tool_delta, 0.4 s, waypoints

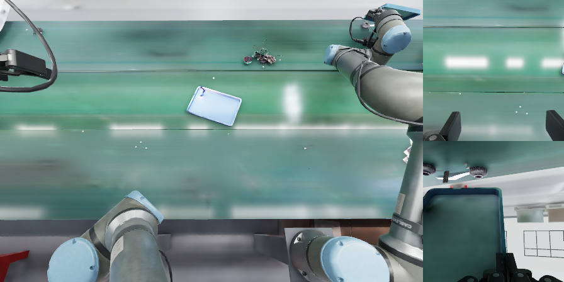R 726 572 863, 31 28 91, -95 0 32, 6. L -380 332 294, -1 89 46, 100 -1 3, 88. Camera 749, 0 92 40, 100 0 0

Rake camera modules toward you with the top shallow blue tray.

R508508516494500498494
